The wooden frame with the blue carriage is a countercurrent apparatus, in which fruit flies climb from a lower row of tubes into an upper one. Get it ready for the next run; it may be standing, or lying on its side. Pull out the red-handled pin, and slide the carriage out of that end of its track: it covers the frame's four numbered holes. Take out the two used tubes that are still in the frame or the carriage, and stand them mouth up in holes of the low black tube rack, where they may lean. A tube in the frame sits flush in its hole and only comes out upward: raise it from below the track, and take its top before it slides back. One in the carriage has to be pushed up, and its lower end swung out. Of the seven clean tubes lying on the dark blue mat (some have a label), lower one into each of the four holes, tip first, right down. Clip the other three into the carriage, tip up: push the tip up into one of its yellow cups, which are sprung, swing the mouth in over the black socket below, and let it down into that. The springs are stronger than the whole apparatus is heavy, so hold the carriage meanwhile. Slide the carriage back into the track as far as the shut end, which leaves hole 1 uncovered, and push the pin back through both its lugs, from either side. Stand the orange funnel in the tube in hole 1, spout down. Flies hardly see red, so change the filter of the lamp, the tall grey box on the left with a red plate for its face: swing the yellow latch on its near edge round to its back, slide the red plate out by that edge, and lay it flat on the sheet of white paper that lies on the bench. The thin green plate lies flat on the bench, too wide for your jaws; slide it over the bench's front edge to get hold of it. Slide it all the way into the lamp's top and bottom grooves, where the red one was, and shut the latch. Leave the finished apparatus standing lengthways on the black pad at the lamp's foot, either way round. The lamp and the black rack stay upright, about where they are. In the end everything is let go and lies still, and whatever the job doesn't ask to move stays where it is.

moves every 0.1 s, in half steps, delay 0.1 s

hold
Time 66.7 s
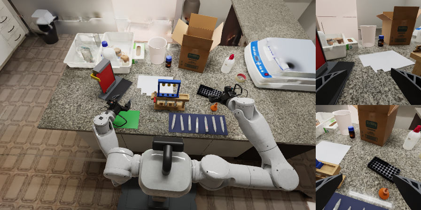C558 R594710400483558580598501520089e633695279 L449737414538524589592499461090e448767295

hold
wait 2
R480520503504504500460 L506488496497506490460
R458542506510508499460 L510476492493510480460
R450556501508506500465 L504468492493510480460
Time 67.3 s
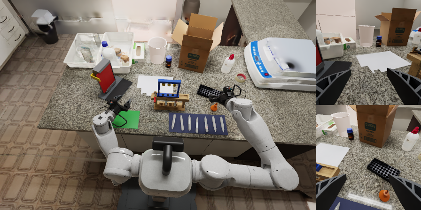C558 R592712401486555582599500517066e633695279 L450736413542524588591493458066e447767296

R452554500508506500485 L506466492495510480478
R450554503508506502495 L508466492495510478491
R448554501506504502500 L508470494495510478500
R450554503508506500500 L506472492493510478500
R446554505510506499500 L509482488485514479500e372452454
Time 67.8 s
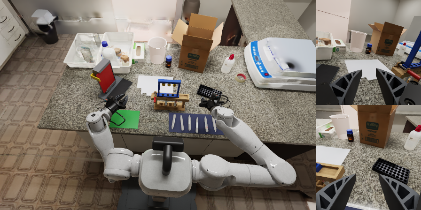C558 R580724402492547588600499509041e633698283 L453727411554516582583474451035e439765299

R444554501508504502500 L509484488485514481500e402456471
R446554501508504502500 L509482488487514481500e431464483
R444556503508506502500 L509480490491512480500
R446554503506506502500 L508482492491510480500
R444552503508504504500 L508478492491510480500e468478496
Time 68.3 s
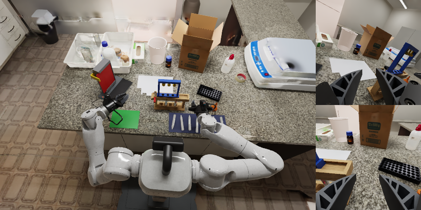C558 R568737404499537593600498502041e631708295 L455720408566511574569453445035e421757294

R446554505508506502500 L509476490491512480500
R450556503506506502500 L510480492493510480500
R446554503508506504500 L508478492493510480500
R448556505508508502500 L510472492493512478500e474480499
R448554503506506502500 L510476492493510480500e474478497
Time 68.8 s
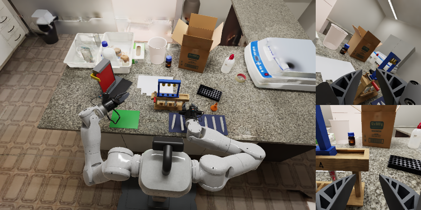C558 R556749406505528596600499495041e624723308 L458713405575501566552437442035e416753294

R470532502 L516484491489512479500
R490514501 L521484489485512475500
L530490491483508475500e481484489
L538500492481508477500e469474478
L548530492473506485500
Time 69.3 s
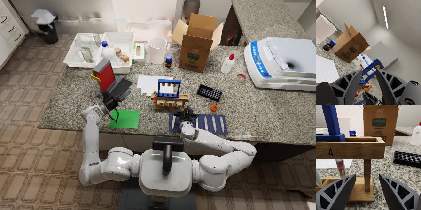C558 R551754406507526596600500493041e619729312 L462707403579490560532423445035e412751294

L554540493471502487500
Re498512492 L558548493474498491500e477476475
Re498512492 L556552495474496493500e475474479
L550554493476500499500
L548550496478498499500
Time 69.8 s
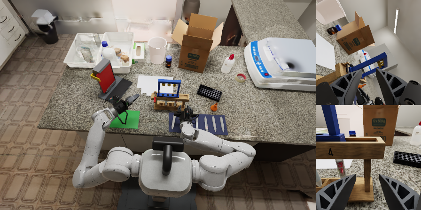C558 R551754406507526596600500493041e619731311 L476718403578497563522408467035e407746288

L550550497476496497500
L552550495476498497500
L534532496486498499500
L528522499490498499500
L526524501488498499500
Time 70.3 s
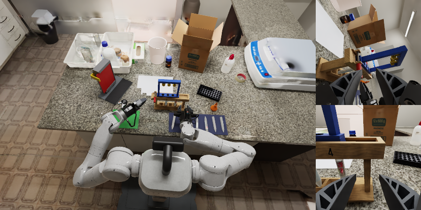C558 R551754406507526596600500493041e619731311 L486729403576507565522404485035e408746288

L526520499490500499500
L522516499492498498500
Re498512492 L518514499492498498500
Re498512492 L516510497
L512506499496500500500
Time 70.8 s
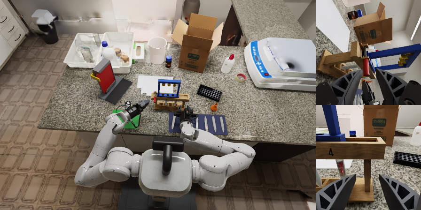C558 R551754406507526596600500493041e618732311 L491734403574512566521402494035e409748290

L510508499
L510506499496500498500
L510508499
L510506499496500500500
L506504500
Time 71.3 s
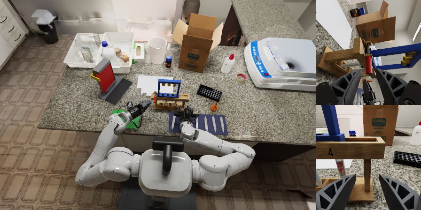C558 R551754406507526596600500493041e618732310 L493736403574514566521402498035e410748291

hold
hold
hold
R501508526 L519500515
R503514554 L536504530
R507514560 L538502532
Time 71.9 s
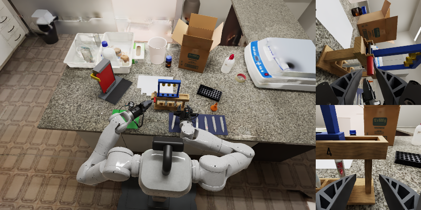C558 R551755409506526596600500493041e618733311 L496737405574515565521402499035e411749293

R507510554 L534500530
R504506530 L519498517
R503500510 L506496506
R500498502502500500460 L500500502500498500465
R500498500502500500460 L500502502500500500465
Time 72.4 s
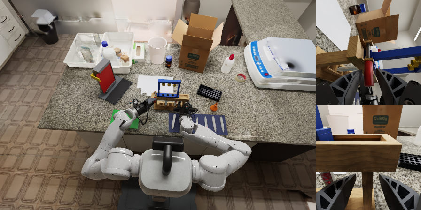C558 R552757418507526596600500493034e615734315 L501737409574515566521402498028e414752300

R500500500500500500474 L502500498500500498480
R500502500500500500488 L500500500500500498487
R500502500500500500487 L500502500500500500487
R500500500500500500487 L500502500500500500487
L499500478
L496500456
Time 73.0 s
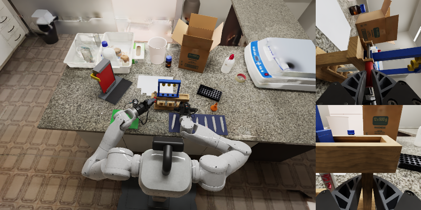C558 R552757418507525596600500493014e615734315 L501737409574515566521402498014e414752299

L495502444
L495504444
L495506448500502504490
L494506452500502506490
L492512468499508516490
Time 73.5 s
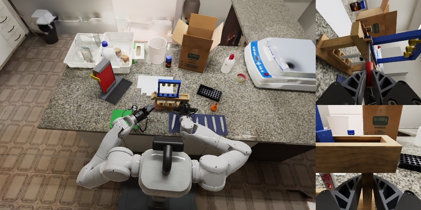C558 R552757418507525596600500493014e615734315 L500738396574515565522402498014e410749289

L493520480497514526490
L490518493500516532490
L488516499500516534490
L486516503500516534490
L490518501502518534490
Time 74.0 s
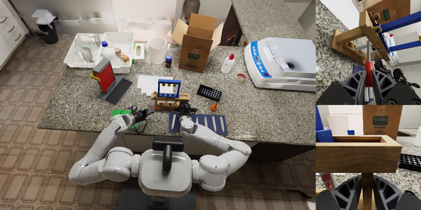C558 R552757418507525596600500493014e615734315 L498744391576536554545411496014e403741293

L490518501502518536490
L490516499502518536490
L492514500504516534490
L494516500506512534490
L500514498510510534490
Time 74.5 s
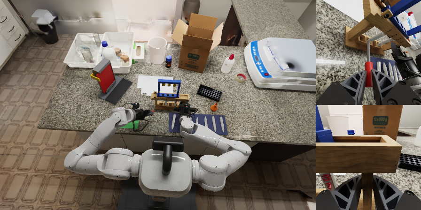C558 R552757418507525596600500493014e615734315 L496750389568560542570430487014e398732306

L504514496512510533490
L506514494514508531490
L510514494518506531490
L514516491520506531490
L517516489521504529490
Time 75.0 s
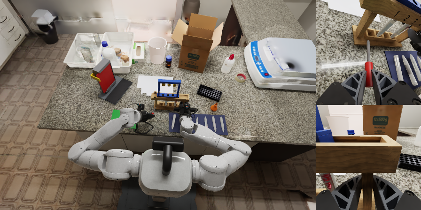C558 R552757418507525596600500493014e615734315 L496756388551573546586454477014e400732315

L519518487523502529490
L521520485523502529490
L521520485521502527490
L521522485521502527490e531522524
L517526485515504519490e519510517
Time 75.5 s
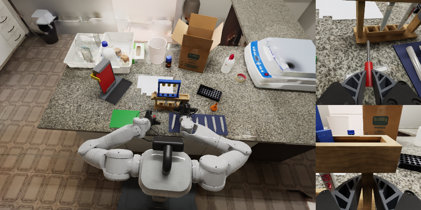C558 R552757418507525596600500493014e615734315 L498762386528573562595490470014e409740321

L513524489509504512490
L506520496506500508490
L504520496
L502518496
L500516496e490490499
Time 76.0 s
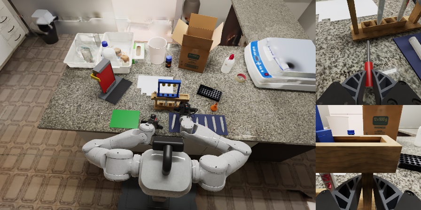C558 R552757418507525596600500493014e615734315 L501767384522570567595500469014e412742322

L498514498e490488501
L496510502
L498510502
L498512500
L498508498
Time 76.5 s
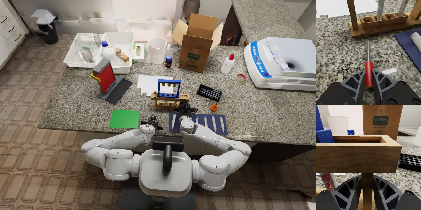C558 R552757418507525596600500493014e615734315 L501770384522571567595500468014e411741322

L498504498
hold
hold
L500502500500500500517
R500496500 L500500500500500500517
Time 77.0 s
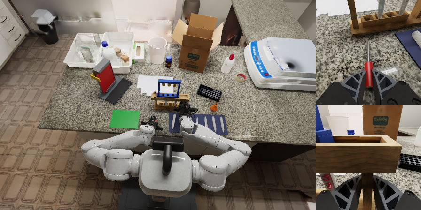C558 R552757418507525596600500493014e615733315 L500771384522571567595500469016e411741322

R512496507 L500500500500500500513
R523498517500496500490
R529498521 L506472508500498498506
R533498518502500498490 L513444515500496496506
R529498517 L519420523504496494500
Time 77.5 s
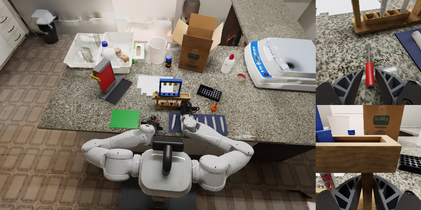C558 R555757420503526597600500496014e617731314 L501769384521572566595499470034e412741324

R521498511 L513448517
R521498511500500500490 L515450527504496494500
R523498515 L522448533500492492500
R529498517500500500490 L519428553508490494500
R521498511 L512446539508494496500
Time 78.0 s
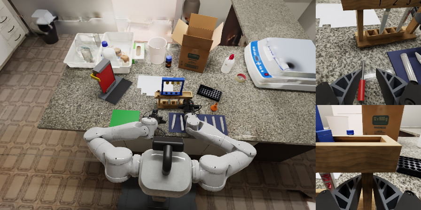C558 R558757423501526597600501498014e619729312 L505756389523571566597492475035e415731338

R523498511502500498490 L516450535506494496500e510432548
R523498515 L520448537504490496500e519414555
R529498517 L523428551510490496500
R521498511500500500490 L518448533506494498500
R521498511 L518454531506494500500e522432533
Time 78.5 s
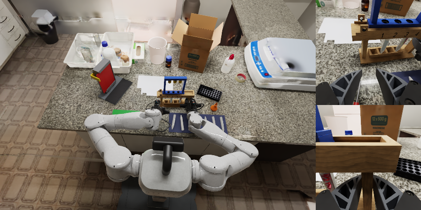C558 R562757426500526597600501500014e620728311 L510744398520568570598489483035e419714350

R525498515502500498490 L520446539510490501500e530414537
R527498517502500498490 L524432547512490501500
R521498511 L518452531508494502500
R514502505 L516454531510494503500e529432517
R508504504 L518448539512492507500e541412518
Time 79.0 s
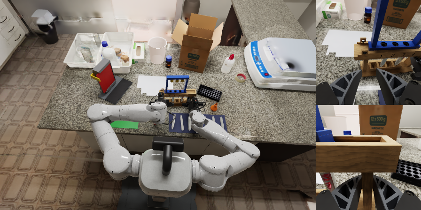C558 R565757429498525597600500502014e621727311 L514734407514565575599490490035e426699357

R508506502 L522434545516490509500
R506506500 L519452529512494505500
R504506500 L517464521508496506500
R504506500 L511468523508494506500e530446500
R504506500 L511466523508496504500e528446499
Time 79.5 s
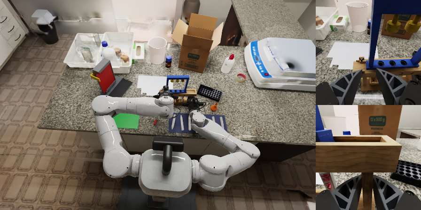C558 R566757429499525597600500501014e621727311 L518724415505559581600496496035e435684360

R504506500 L511470517508496504500
R504506500 L509476514506496504500
R504506500 L508482510e520460493
R504506500 L504486510504498502500e515452489
R504506500 L503478512506498504500
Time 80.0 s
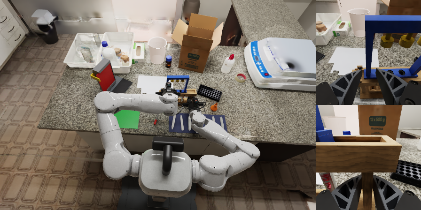C558 R566757429499525597600500501014e621727311 L520719418502556583600498499035e440675360

R504506500 L504484508
R504506500 L506486508504498502500e515462489
R504506500 L506488506e519454485
R504506500 L504484506
R504506500 L500490504
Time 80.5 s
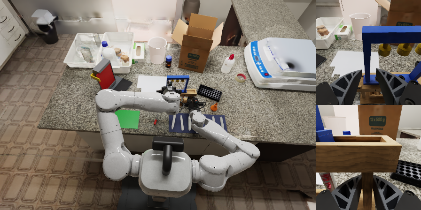C558 R566757429499525597600500501014e621727311 L521716420499553585600499501035e444667357

R504506500 Le506488496
R504506500 Le504488496
R504506500 L502496500
R504506500 L504498498
R504506500
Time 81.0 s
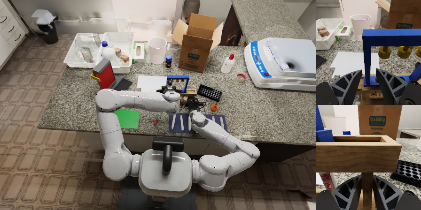C558 R566757429499525597600500501014e621727311 L521716421499553585600500501035e444665357

R504506500
R504506500
R504506500
R504506500
R504506500
R504506500 L495512518
R504506500 L492524538502498500500
R504506500 L490530543e510498501
R504506500 L496530536e514492499
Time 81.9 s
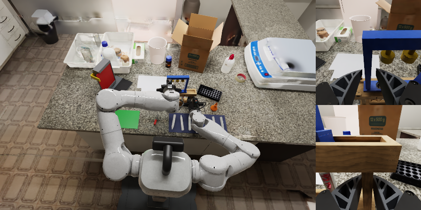C558 R566757429499525597600500501014e621727311 L520718425499552585600499501035e445666357

R504506500 L497510522
R504506500 L498502508
R504506500 L500500502500500500465
R504506500 L500500500500500500465
R504506500 L500500500500500500480
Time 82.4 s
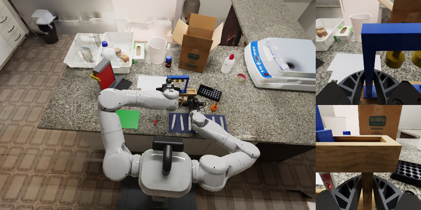C558 R566757429499525597600500501014e621727311 L520721429499552585600500502016e446665357

R504506500 L500500500500500500489
R504506500 L500500500500500500489
R504506500 L500500500500500500489
R504506500 L478500499
R504506500 L458500500
R504506500 L436500501
R506506500 L426500502
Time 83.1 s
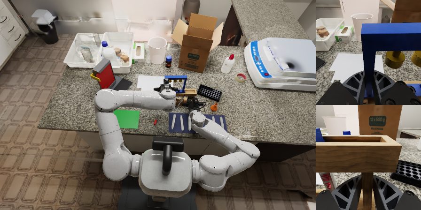C558 R566757429499525597600500501014e621727311 L515721428499552585600499501012e441665356

R506506500 L448500501
R504504500 L448500501e459490476
R504504500 L436498499e446492471
R506506500 L438498501
R514510499 L430498506
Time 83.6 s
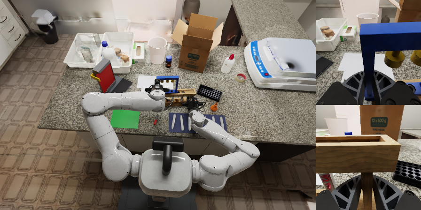C558 R564756429497524597600501503014e621727311 L503721428502552585600499499012e429664350

R522514499496504498490 L412498506500494502490
R526518499496506496490 L418498510500490502490
R532520498496508496490 L416496510502490502490
R534522500496508496490 L406496509502492502490
R538522500494508494490 L412494510500488502490
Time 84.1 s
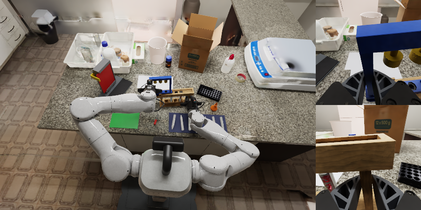C558 R561754429494522597600503506015e621727311 L492722427505553585600499495013e417666344

R546528500494510492490 L409492515502486502490
R538516502496510494490 L410492509502492502490
R542518502496510496490 L414492510502488502490e452534464
R554524503496512494490 L409504517504482500490e459538472
R566526505496516492490 L397520521504480502490
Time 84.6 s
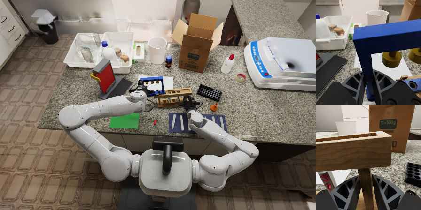C558 R558755428491523597600504508016e620727312 L481722426506554584600499494013e407671336

R548514506498512494486 L500500500500500500490
R550524503494512492486 L500500500500500500490
R560534501492514492485 L502494500
R550522501496512494490 L498498500
R546516504498512494490 L494500504
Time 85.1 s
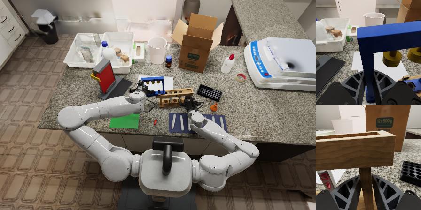C558 R560756428493524597600503507015e621727311 L482722426509552585600498491014e406671335

R544514506498510494490 L490502504
R542512506498510494490 L490500504
R540510504498510494490 L490500504
R540510504498510494490 L490502504
R538510504498510496490 L490502504
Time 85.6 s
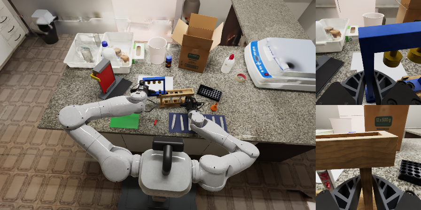C558 R561756428494525597600502506015e621727311 L483721426509552585600498490014e407670336

R538508504498508496490 L490502504
R538508504500508496490 L492502504
R536508504500508496490 L492502504
R534508504498508496490 L492502504
R532506504498508496490 L490504503
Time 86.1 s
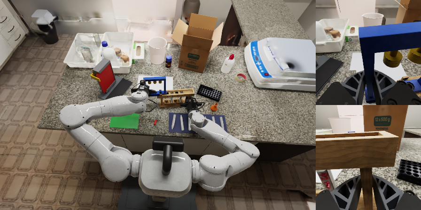C558 R562757428494525597600502505015e621727311 L484721426509552585600498491014e408670337

R532506504500508496490 L488504503
R532506504500508496490 L488504503
R532506504500508496490 L488504503
R532506504500508496490 L494502506498494502490
R532506504500508496490 L500502508498490502490
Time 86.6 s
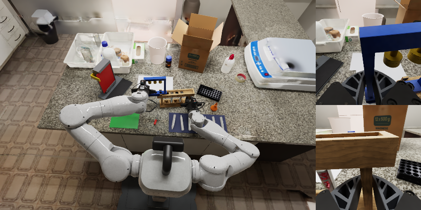C558 R562757428495525597600502505015e621727311 L485721426508552585600498491014e409670338

R530504504498508496490 L504500508500488502490
R528504503500506496490 L506500508498490502490
R526502503500506496490 L508500506498492502490
R520502503 L508500506500494502490
R516500503 L508500504498496502490
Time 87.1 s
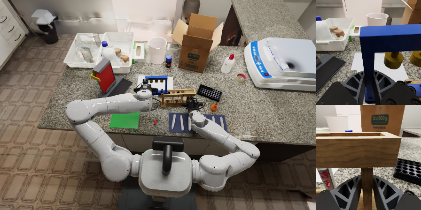C558 R564758429497526597600501503014e621727311 L487720428501552585600500499012e415667342

R514500503 L510500503498496500490
R510500501 L512500503500494500490
R506500502 L510500503
L508500502
hold
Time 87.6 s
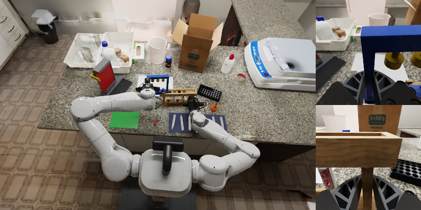C558 R566758429499526597600500501014e621727310 L488720429497553585600500503012e419666345

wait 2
L498500498
L492500496
L488500495498502500490
L486498497
L484498497
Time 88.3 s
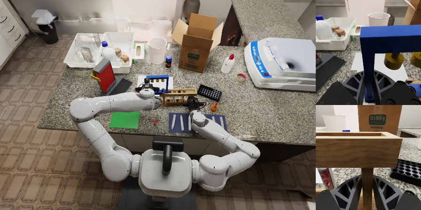C558 R566758429499526597600500501014e621727310 L488720428498553585600500502012e417666344

L484498497
L488498499
L488498501
L484496503
L482498501
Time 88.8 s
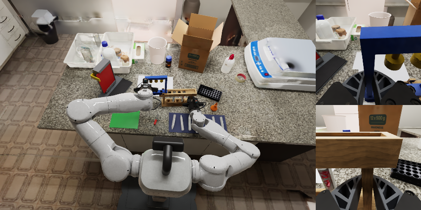C558 R566758429498526597600500502014e621727310 L485720428498554584600500502012e415667342

L484498501
L484498501
L484498501500502500490
L482498501
L482498501
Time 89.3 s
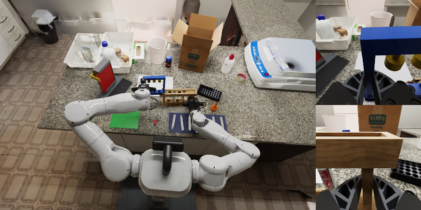C558 R566758429499526597600500501014e621727310 L482720428499554584600500501012e412668340

L486496501
L488498499
L486498501
L484498501
L486498501
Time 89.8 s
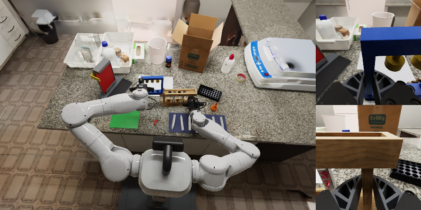C558 R566758429499526597600500501014e621727310 L479720428499554584600500501012e410669338

L486498501
L484498501
L484498501
L486498501
L490498501
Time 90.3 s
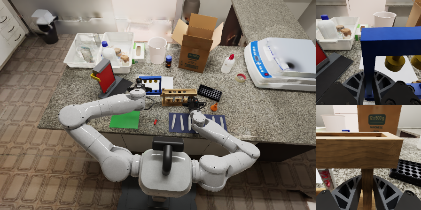C558 R567758429499526597600500501014e621727310 L476720428499554584600500501012e408670336

L490498501
L488498501
L486498501
L486498501
L486498501
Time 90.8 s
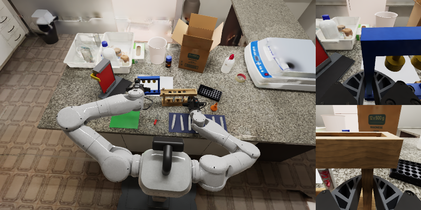C558 R567758429499526597600500501014e621727310 L474720428499554584600500501012e406671335

L484498501
L484498501
L486498501
L490498501
L494498500
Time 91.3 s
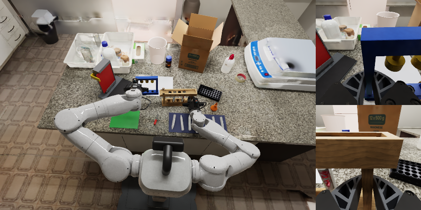C558 R567758429499526597600500501014e621727310 L471720428499554584600500502012e404672333

hold
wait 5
L482524505500496500490
L464548508500492500490
L458562506496492500490
L458562506496492500490
